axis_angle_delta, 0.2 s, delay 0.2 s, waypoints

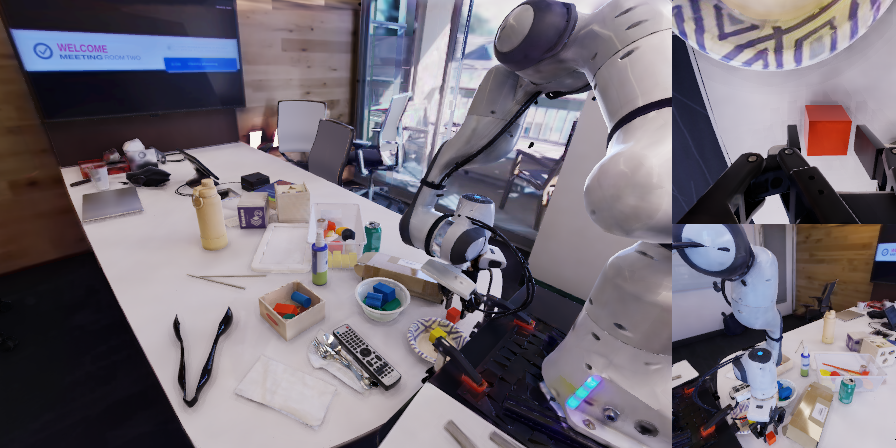R 314 -187 35, -1 -7 -100, 100 -10 0, 45. Camera 33 536 657, 65 -61 -46, -67 -74 2

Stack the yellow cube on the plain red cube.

position: 0.0 0.0 3.5; rotation: 0.25 0.16 0.96 9.3; gripper: 4.5
